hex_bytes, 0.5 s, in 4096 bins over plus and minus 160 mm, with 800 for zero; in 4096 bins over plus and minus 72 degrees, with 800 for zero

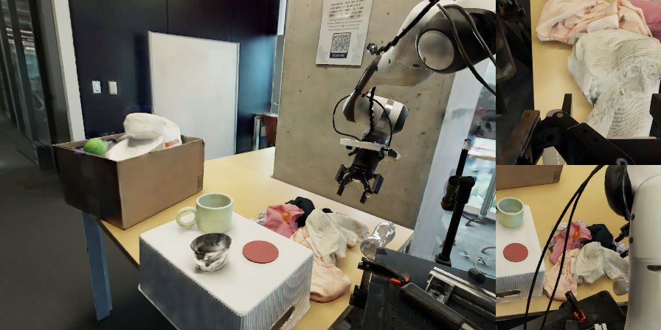R 355 363 829, -38 85 -37, -63 5 77, 79. Camera 557, 2 30 95, 100 -5 0

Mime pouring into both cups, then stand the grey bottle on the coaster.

51D7407AD8437607D417B
